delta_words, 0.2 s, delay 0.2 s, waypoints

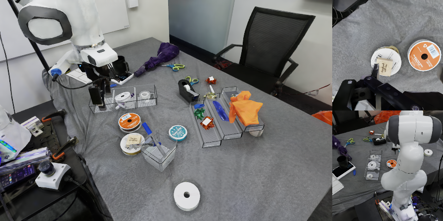R -230 401 490, -2 100 -4, -3 4 100, 88. Camera 606, -3 68 74, 100 4 0

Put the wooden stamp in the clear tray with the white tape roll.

R right 47 down 45 near 25 tipaway 1 cw 4
